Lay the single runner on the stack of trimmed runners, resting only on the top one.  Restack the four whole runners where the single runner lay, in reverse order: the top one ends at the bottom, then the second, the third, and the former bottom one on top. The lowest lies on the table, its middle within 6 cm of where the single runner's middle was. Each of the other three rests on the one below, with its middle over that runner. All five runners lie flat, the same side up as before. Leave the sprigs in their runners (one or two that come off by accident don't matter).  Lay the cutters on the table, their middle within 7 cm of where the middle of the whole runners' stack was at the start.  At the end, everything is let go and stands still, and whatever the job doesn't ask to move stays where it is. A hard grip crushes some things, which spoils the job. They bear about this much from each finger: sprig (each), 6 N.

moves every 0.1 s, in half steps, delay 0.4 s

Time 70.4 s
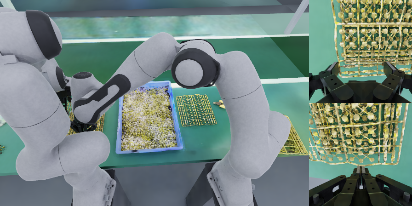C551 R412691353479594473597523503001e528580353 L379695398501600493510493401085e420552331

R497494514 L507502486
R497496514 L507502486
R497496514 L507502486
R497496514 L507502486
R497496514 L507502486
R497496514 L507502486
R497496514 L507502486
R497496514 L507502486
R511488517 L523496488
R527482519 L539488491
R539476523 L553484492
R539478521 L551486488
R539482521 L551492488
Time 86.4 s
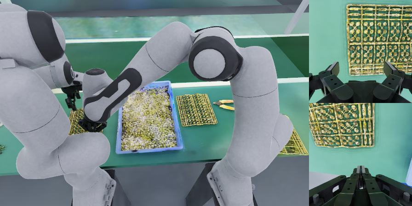C551 R421689351478594473597524503001e536571350 L387693401501600492509492401085e422551329

R475522497 L477516501
R490516502 L493514503
R496520501 L499518503
R497528497 L499526503
R493524499 L497522503
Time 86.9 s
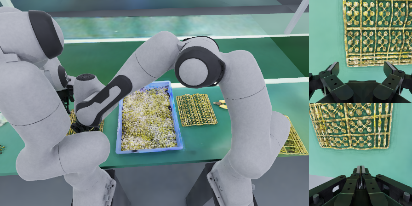C551 R414694350478594473597524503001e529577351 L380699400501600492509492401085e419553334

R494516500 L497514503
R494514500 L495514504
R495520498 L497516503
R493520499 L497518503
R496512500 L499510503
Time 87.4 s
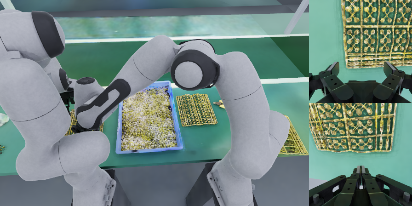C551 R413698350478594473597524503001e527580351 L380703400501600492509491401085e418555337

R496504501 L497504503
L500500504
hold
R497504499
R497504499
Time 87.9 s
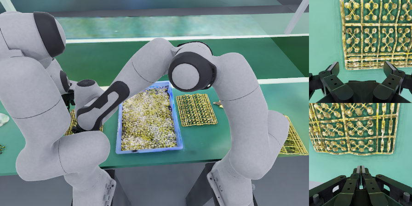C551 R413701350478594473597524503001e526582352 L379706400501600492509492401085e417556339

hold
hold
hold
hold
hold
R501520502 L499520496
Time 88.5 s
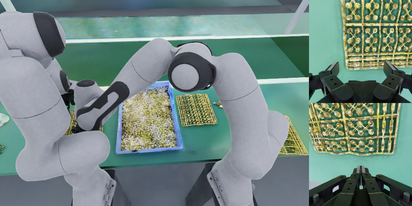C551 R413701350478594473597524503001e525583352 L379706400501600492509492401085e417557340

R501538504 L500540494500498500500
R500540504 L500542494
R498526505 L501526497
R495504509 L501504497
R496498510 L501500491
R496500510 L504500488
R497500510 L506498487
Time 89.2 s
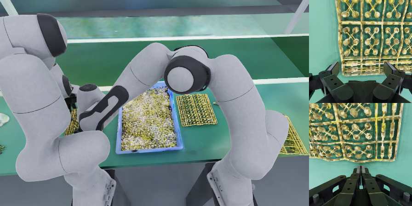C551 R413708351478594474597524502001e524586353 L380713399501600492509491401085e416559344

R498500512 L506498489
R497500514 L507498484
R495500515 L507500484
R495500515 L507500484
R495490515 L507492484
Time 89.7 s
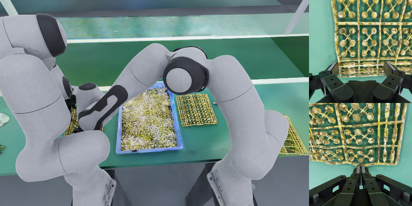C551 R412708353478594473597523502001e523587353 L380713398501600492509492401085e416559344

R495480515 L507484486
R497454514 L507458484
R498434512 L508442484
R498424512 L510432481
R498428512 L510436481
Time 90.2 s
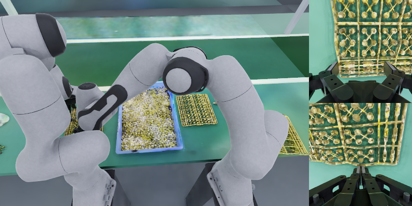C551 R412707353479594473597523503001e524586353 L380711398500600493510493401085e416557341

R499460513 L508466484
R499486513 L508492484
R499504513 L508510484
R495500515 L507508486
R495494515 L507504486
